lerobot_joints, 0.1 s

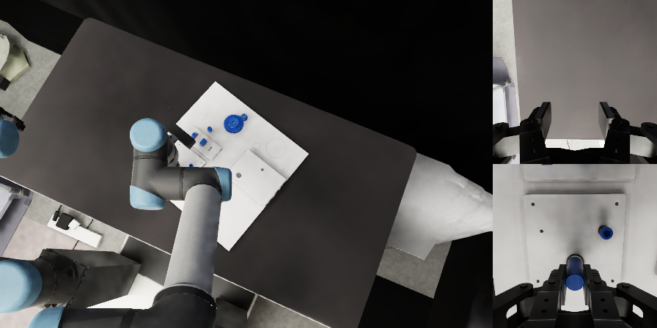R joints -158 -72 116 -133 -90 39, 428 66 65, 0 0 -100, -30 -95 0, 15. L joints -165 -98 123 -115 -90 14, 350 480 185, 0 0 -100, 0 -100 0, 44. Camera 269 -231 1130, 22 9 -97, 39 -92 0
{"right_j1.pos": -158.1, "right_j2.pos": -72.3, "right_j3.pos": 115.6, "right_j4.pos": -133.0, "right_j5.pos": -89.8, "right_j6.pos": 39.0, "right_grip.pos": 18, "left_j1.pos": -165.4, "left_j2.pos": -97.9, "left_j3.pos": 122.8, "left_j4.pos": -114.9, "left_j5.pos": -89.9, "left_j6.pos": 14.5, "left_grip.pos": 52}

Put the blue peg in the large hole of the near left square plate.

{"right_j1.pos": -158.1, "right_j2.pos": -72.2, "right_j3.pos": 115.9, "right_j4.pos": -133.5, "right_j5.pos": -89.8, "right_j6.pos": 39.0, "right_grip.pos": 0, "left_j1.pos": -165.4, "left_j2.pos": -97.9, "left_j3.pos": 122.8, "left_j4.pos": -114.9, "left_j5.pos": -89.9, "left_j6.pos": 14.5, "left_grip.pos": 52}
